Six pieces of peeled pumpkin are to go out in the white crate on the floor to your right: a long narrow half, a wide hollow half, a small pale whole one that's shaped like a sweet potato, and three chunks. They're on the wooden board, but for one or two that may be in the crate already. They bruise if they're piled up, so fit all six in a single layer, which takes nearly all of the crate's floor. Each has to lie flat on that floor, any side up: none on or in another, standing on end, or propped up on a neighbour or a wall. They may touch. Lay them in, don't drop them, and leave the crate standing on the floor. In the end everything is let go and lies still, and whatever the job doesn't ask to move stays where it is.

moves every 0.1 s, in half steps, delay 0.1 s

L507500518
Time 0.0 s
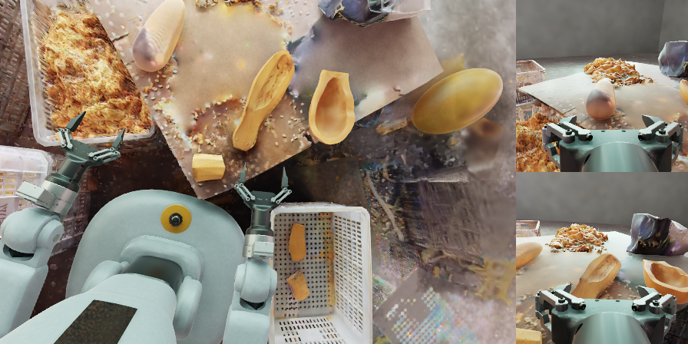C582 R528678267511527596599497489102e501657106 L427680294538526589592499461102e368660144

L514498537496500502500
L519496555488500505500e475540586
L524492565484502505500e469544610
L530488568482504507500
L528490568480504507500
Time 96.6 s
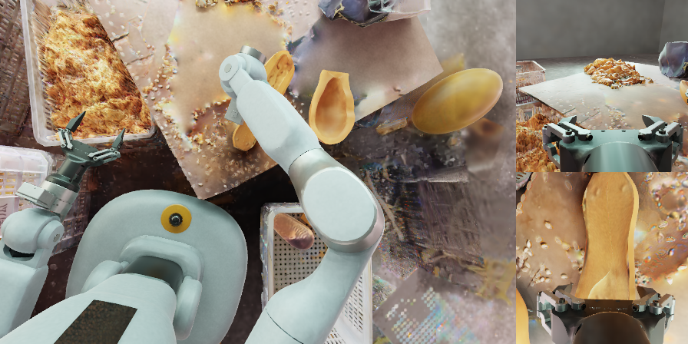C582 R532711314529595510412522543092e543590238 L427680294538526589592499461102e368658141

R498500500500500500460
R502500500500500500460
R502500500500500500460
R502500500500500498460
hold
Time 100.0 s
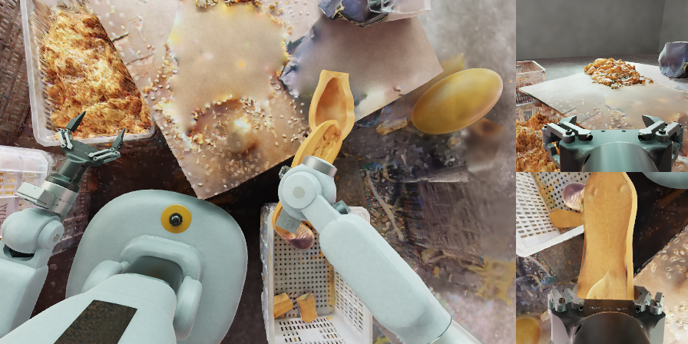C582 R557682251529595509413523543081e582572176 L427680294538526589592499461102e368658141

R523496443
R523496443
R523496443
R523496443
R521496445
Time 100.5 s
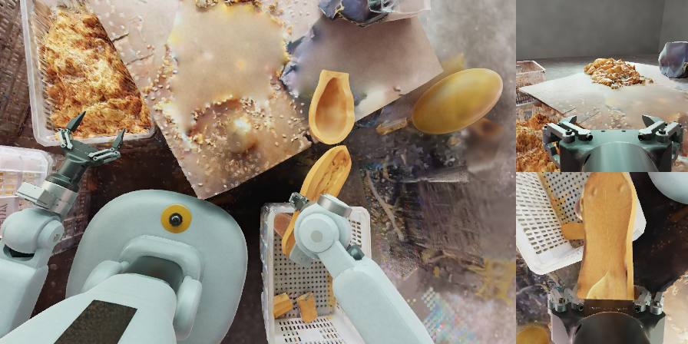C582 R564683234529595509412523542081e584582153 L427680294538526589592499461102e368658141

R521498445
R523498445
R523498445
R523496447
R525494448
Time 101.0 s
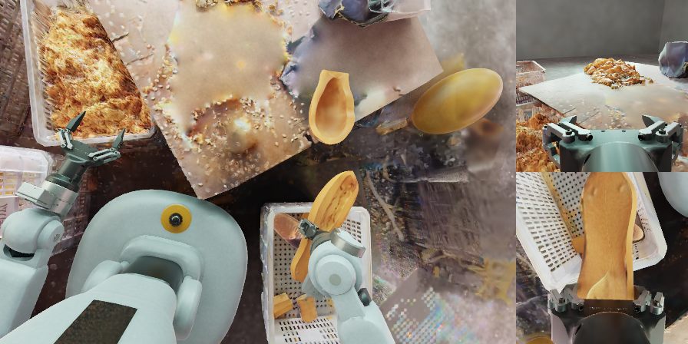C582 R571685217529595509412523542081e578595127 L427680294538526589592499461102e368658141

R527496446e468442430
R530498434e468408440
R533502424e462402440
R535502420
R531502424
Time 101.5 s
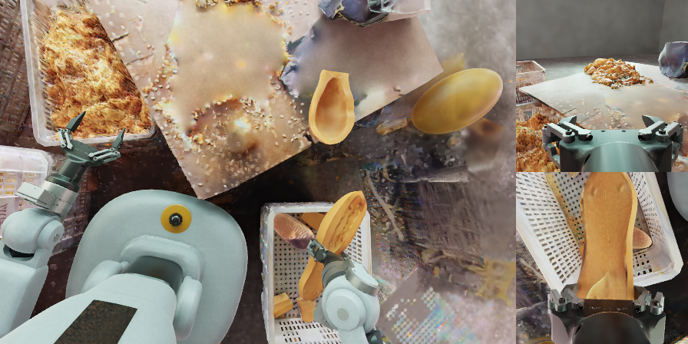C582 R577686202529595511412522543081e568585110 L427680294538526589592499461102e368658141

R526500432e453432459
R528500436e454432465
R532500434
R530502434500498498490
R532504434500496498490e459428488
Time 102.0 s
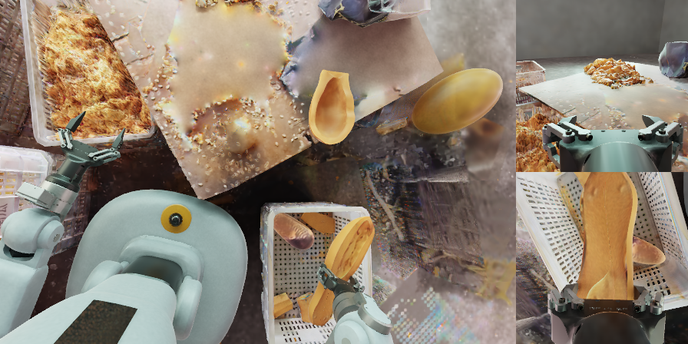C582 R584687185529595511411522541081e556569101 L427680294538526589592499461102e368658141

R530508434498488500490e466410508
R534508430494478498490
R534510428496476498490
R532514432498476498490e484428529
R530520432496476498490e498436540
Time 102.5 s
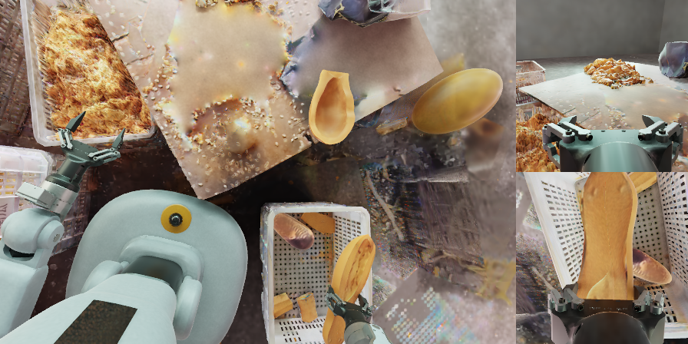C582 R590690170526595516405522524081e549554101 L427680294538526589592499461102e368658141

R530524428494474498490
R528530434496476498490
R529534442498478498490
R516524465498486498490
R511526481498488498490e523504521
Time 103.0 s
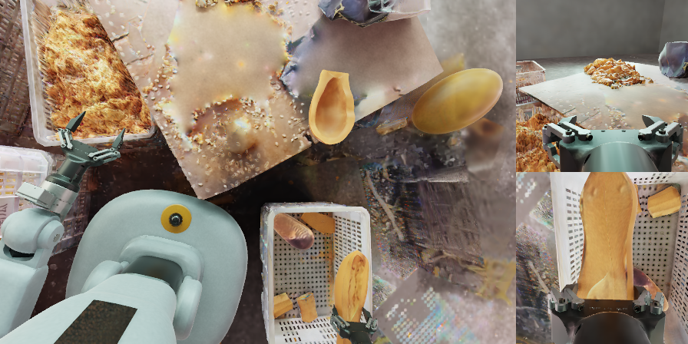C582 R595698155524596517403523503081e551548107 L427680294538526589592499461102e368658141

R510532493500484500490e532510524
R509534489500486500490
R509524489500492498490
R506518498500494498490
R504516506
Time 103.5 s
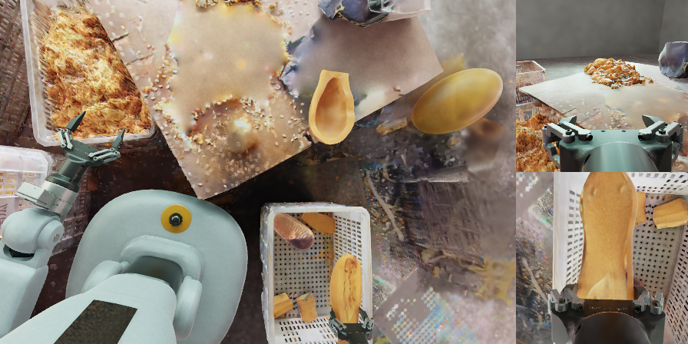C582 R596705153522596519403524493081e557550110 L427680294538526589592499461102e368658141

R504514508
R504512508502496500490
R505512510
R506512508
R504512508502498498490
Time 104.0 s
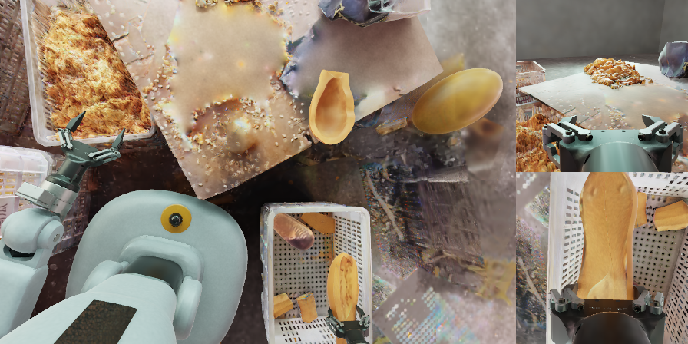C582 R596709153521596519403523491081e559553112 L427680294538526589592499461102e368658141

R505504510
R505498510
R505496512e504496508
R505496512e504496508
R505496510
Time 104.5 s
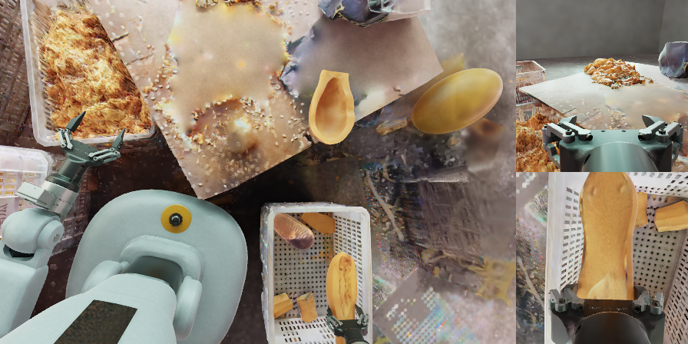C582 R596710153522596519403524491081e561554113 L427680294538526589592499461102e368658141

R504496508
R504498508
R502498506
R502498504
hold
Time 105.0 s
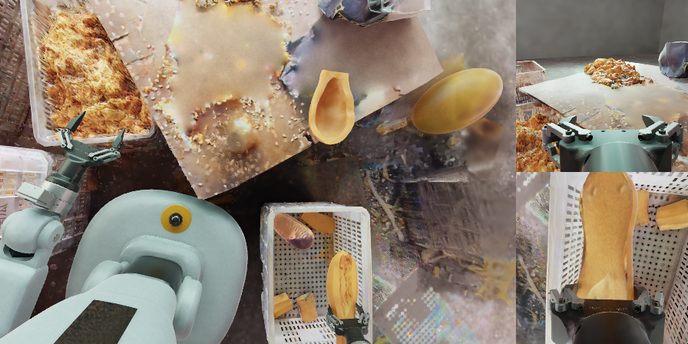C582 R597710154522596520403524491081e561554113 L427680294538526589592499461102e368658141

hold
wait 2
R506520496
R510540493
R513558489
R517566489
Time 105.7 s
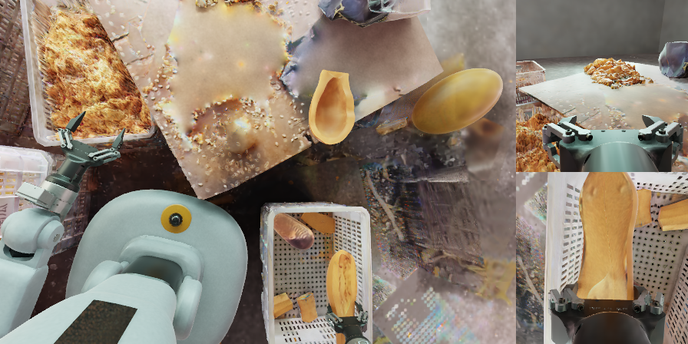C582 R598717153522595520403524491081e565559116 L427680294538526589592499461102e368658141

R519570489
R519572487e547556545
R517572487e545556549
R515572481
R517572477
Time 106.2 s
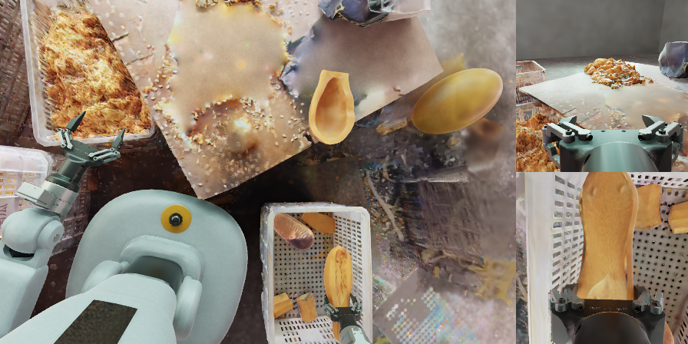C582 R603734152522595521403524491081e576573126 L427680294538526589592499461102e368658141

R519570481
R517570483
R517572483
R515572483
R515572481
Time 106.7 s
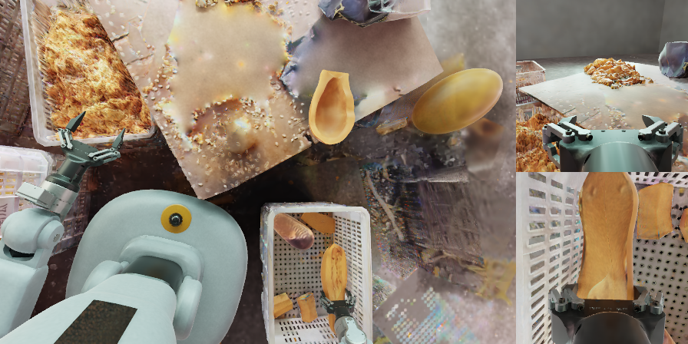C582 R607752150522595521403524492081e582590137 L427680294538526589592499461102e368658141

R513572481
R513572481
R509572485
R503570488
R499544488e492546506
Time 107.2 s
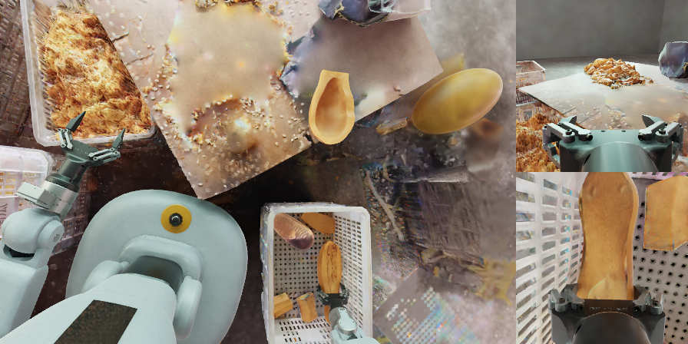C582 R609769149522595521403524492081e583607148 L427680294538526589592499461102e368658141

R499538488e490538501
R505538488
R502540492
R500524496
R502518494
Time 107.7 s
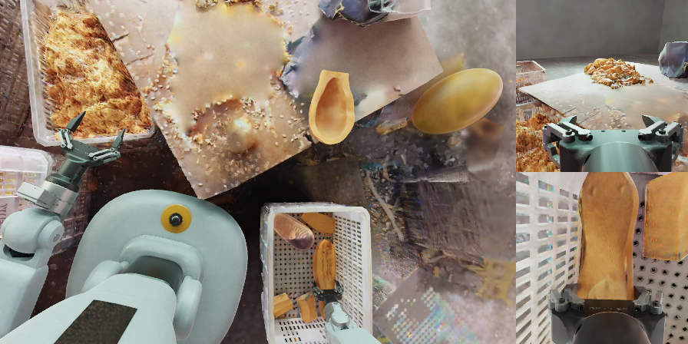C582 R609778148522595520403524491081e581618151 L427680294538526589592499461102e368658141

R504520494
R500520496
R500518496
R502512496
R502512496
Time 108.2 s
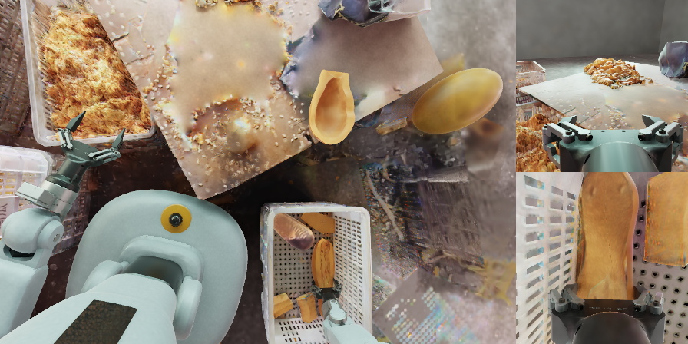C582 R609782148522595520403524491081e579623151 L427680294538526589592499461102e368658141

R502514496
R502516496
R500510498e495510490
R498504500e497502488
hold
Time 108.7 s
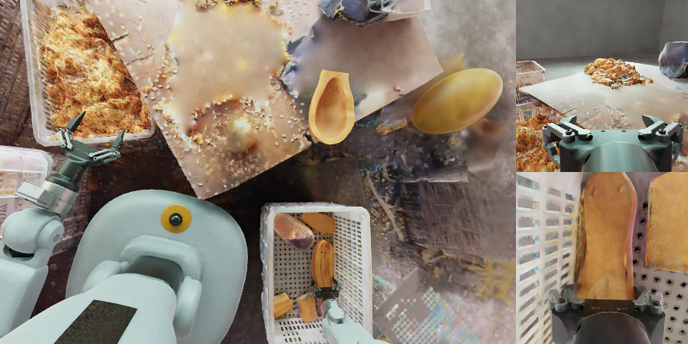C582 R609784147522595520403525491081e578625151 L427680294538526589592499461102e368658141

hold
hold
hold
R498502500500500500516
R498502500500500500515
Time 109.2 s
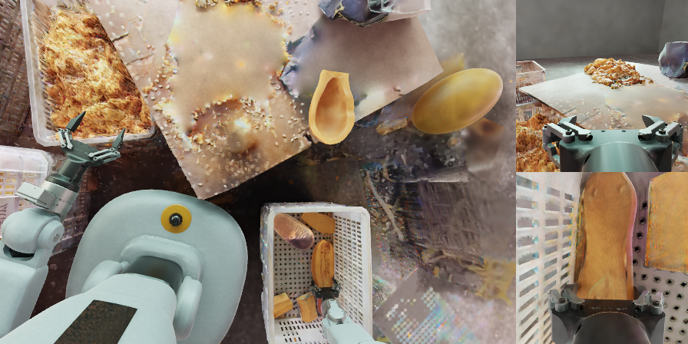C582 R609784147522595520403525491081e578625150 L427680294538526589592499461102e368658141

R498500500500500502513
R500500498500500500505
hold
hold
R498502496
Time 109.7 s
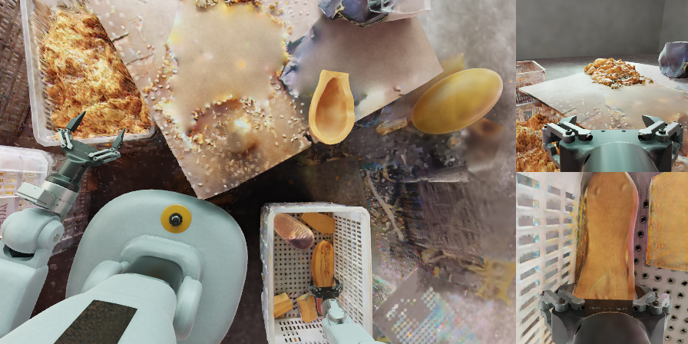C582 R610784148523595520404525491094e578623150 L427680294538526589592499461102e368658141

R492482496
R488462497
R488432499
R486416503
R492396502
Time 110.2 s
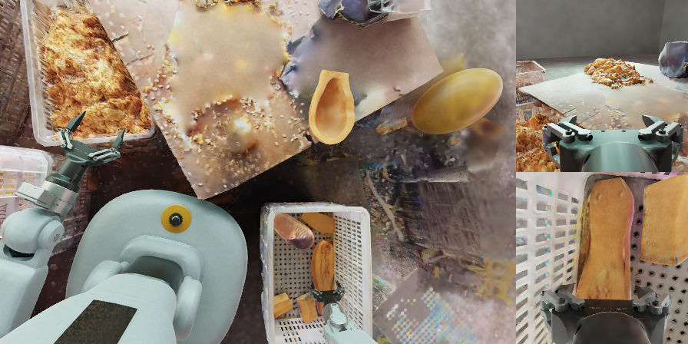C582 R608773146523595520404525490094e581611146 L427680294538526589592499461102e368658141

R492386506
R496382508
R495382512
R495382512
R497380510
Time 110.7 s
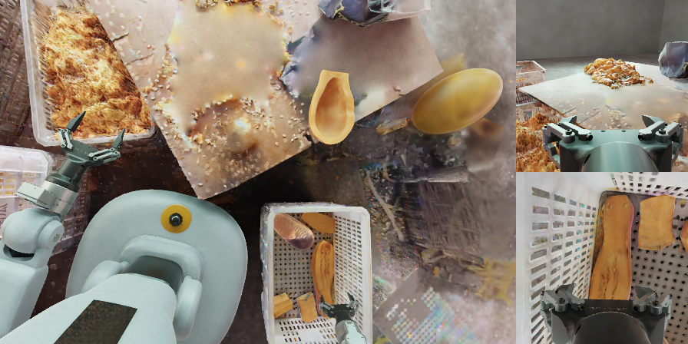C582 R607743146522596519404525490094e580582135 L427680294538526589592499461102e368658141

R497380512e464386468
R497380514e461388480
R493384514
R491384521
R487390543
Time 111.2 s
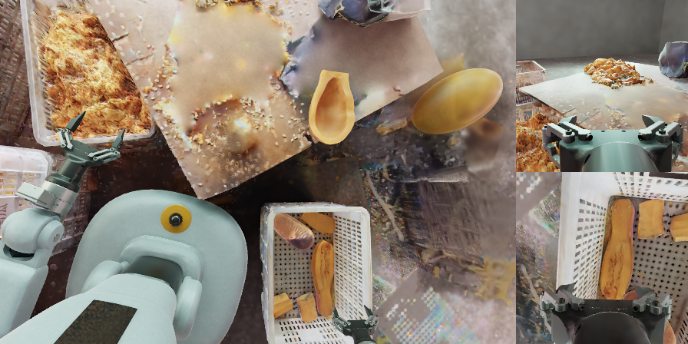C582 R607714148522595520403524491094e570555127 L427680294538526589592499461102e368658141

R486394559
R479410579e457430513
R477424590e467442518
R473450584500498502486
R477466578500498502486
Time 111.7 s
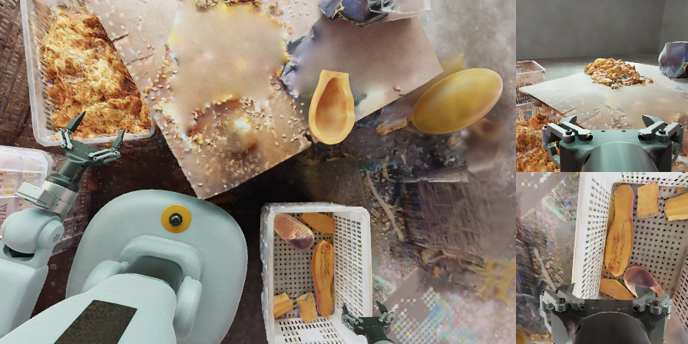C582 R603693165523595520403525492092e560539126 L427680294538526589592499461102e368658141

R480474571500498500489
R480480571502498500485
R480486575502498500488
R480490575502498500491e515508515
R479490579502498500486e519510517
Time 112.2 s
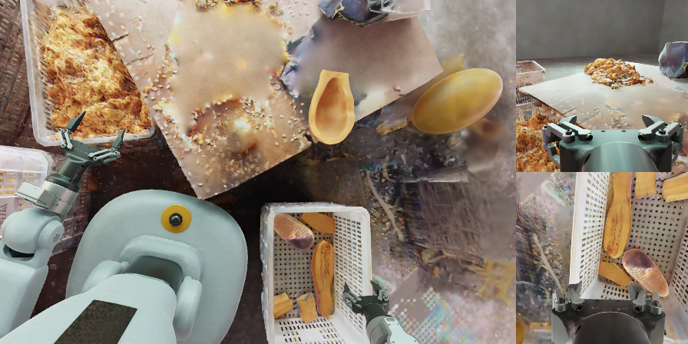C582 R599689183522595520403524492070e560539127 L427680294538526589592499461102e368658141

R478494573500498500488
R478494573500498500491
R478494575
R479494577
R478494575
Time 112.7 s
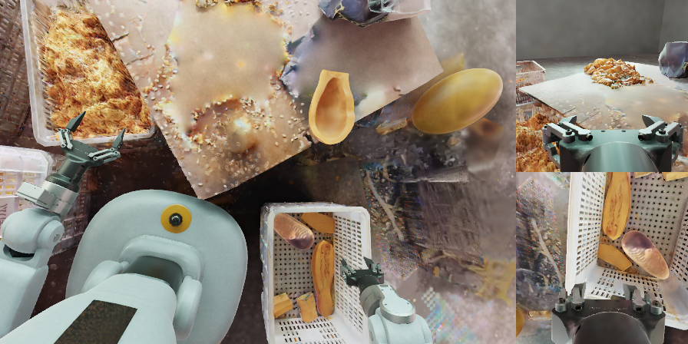C582 R594687200523596519403524492059e566545130 L427680294538526589592499461102e368658141

R478494575e526520531
R481494577e528518540
R484496569
R482496571
R482494575502500500500e528534534
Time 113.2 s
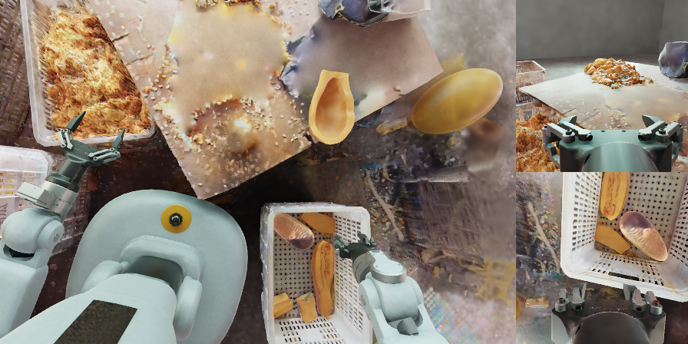C582 R589686217523596519403524491059e573554136 L427680294538526589592499461102e368658141

R482492575e526528540
R484496569502502498500
R480498571502506500500
R478496573502506502500e516506571
R484496571500506498500e511492583
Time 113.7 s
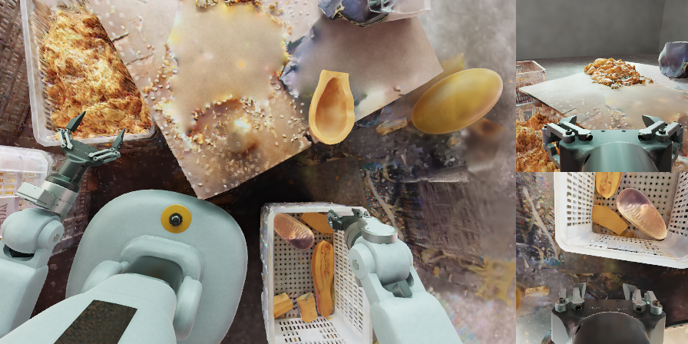C582 R585684236523595520403524497059e579561147 L427680294538526589592499461102e368658141

R484498569500506498500
R482500567500504498500
R484498569500504498500e481448611
R484498571500506498500e467436620
R490498567500506496500
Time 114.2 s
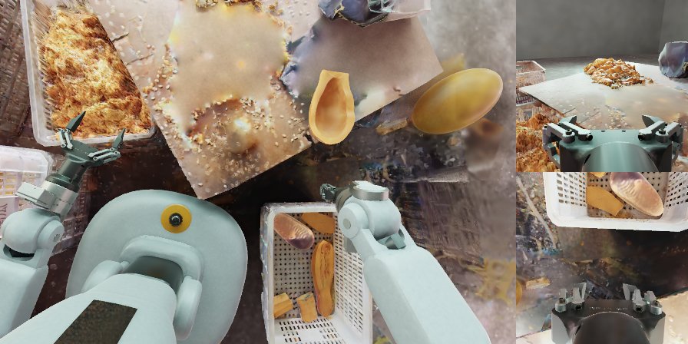C582 R580683253525595519403524503059e577555170 L427680294538526589592499461102e368658141

R488498567500504496500
R484498569500506498500e458466599
R486496571500506498500e450464599
R490494569500504496500
R488496571500506498500
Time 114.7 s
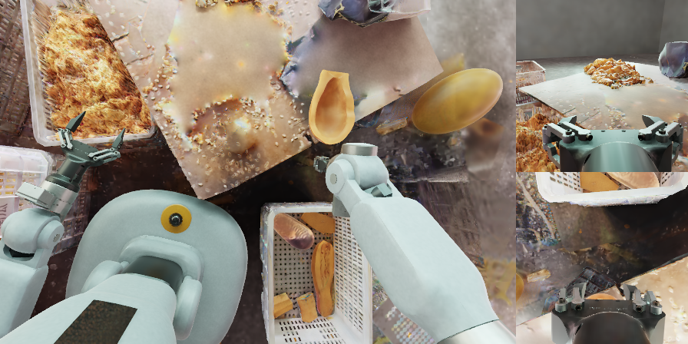C582 R576682270527595518404526509059e568547193 L427680294538526589592499461102e368658141

R486496571502506498500e454492575
R486496571502506496500e449492577
R486496571500506496500
R488498571500506498500
R486500573502506498500
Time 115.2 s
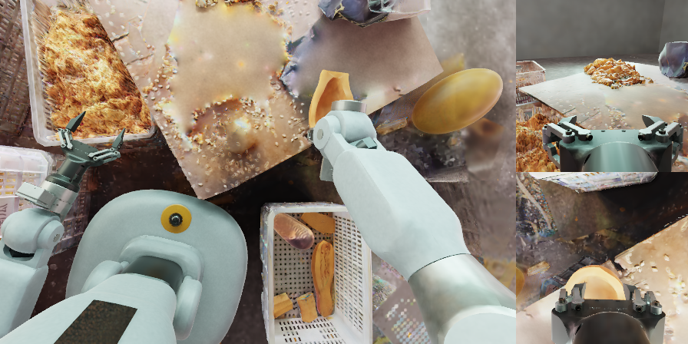C582 R572681288529594517405526515059e558547210 L427680294538526589592499461102e368658141

R486502571502506498500e448510565
R484502569500506498500e444510563
R497500542
R498504534
R492506535500502498500
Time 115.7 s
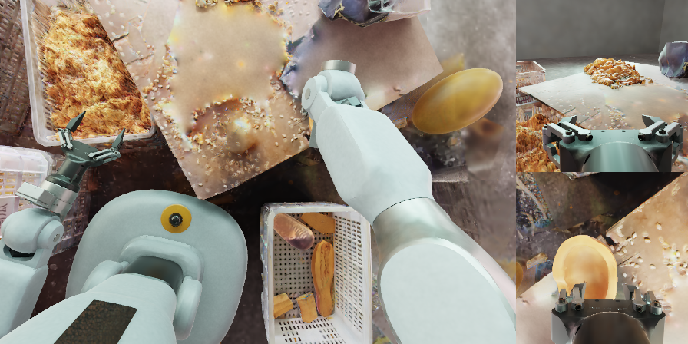C582 R569681301531594516406527519059e548550222 L427680294538526589592499461102e368658141

R488506539e470514534
R492506531500502500500e474512528
R499508522
R499510516
R497512512
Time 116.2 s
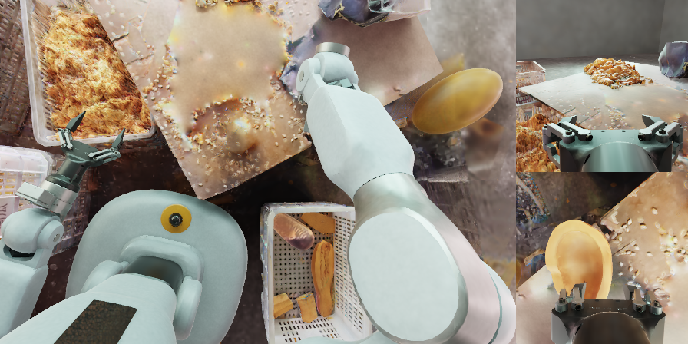C582 R568682309531594516406528521059e544553227 L427680294538526589592499461102e368658141

R495512510
R495512512
R495512512
R495510510
R496506504
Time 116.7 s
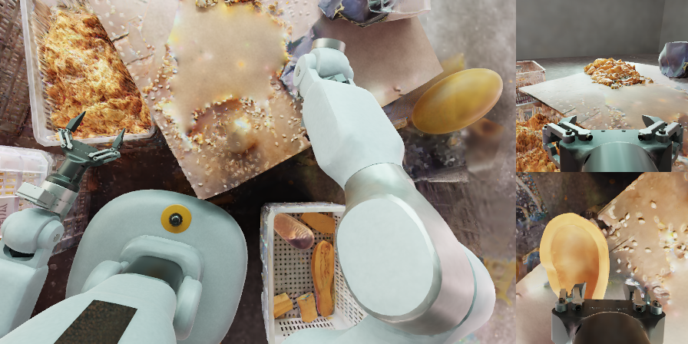C582 R567685312531594516406528521059e543556229 L427680294538526589592499461102e368658141

hold
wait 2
R506518496
R514536493498500502500
R517550491
R520546493
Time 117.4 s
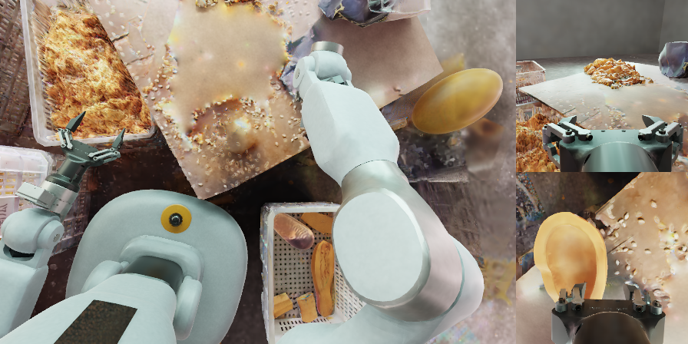C582 R568690311530594516406527520059e543560231 L427680294538526589592499461102e368658141

R516540495498500502500
R512522497
R512518497
R508518500
R508520498
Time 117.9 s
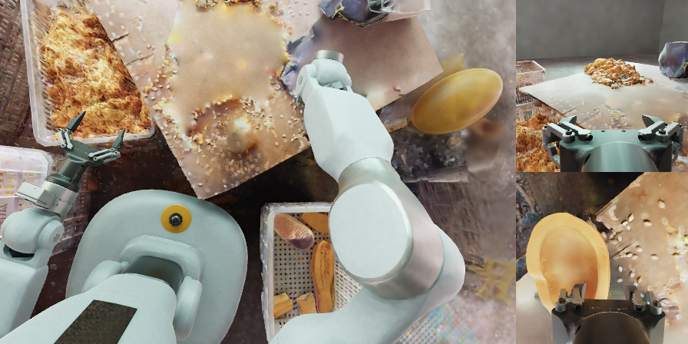C582 R570697311529595515406526520059e545565232 L427680294538526589592499461102e368658141

R508518500
R508512500
R506512500
R506512500
R508514500
